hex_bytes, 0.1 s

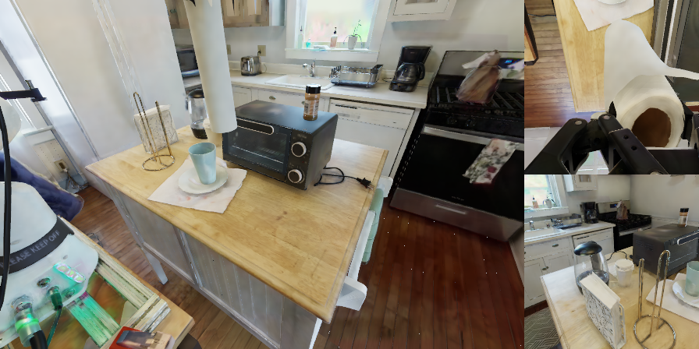R -117 -37 555, 18 98 -11, 59 -2 80, 53. Camera 448, -1 56 83, 100 2 0

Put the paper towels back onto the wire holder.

91D7E774D8037FD7F7DBD
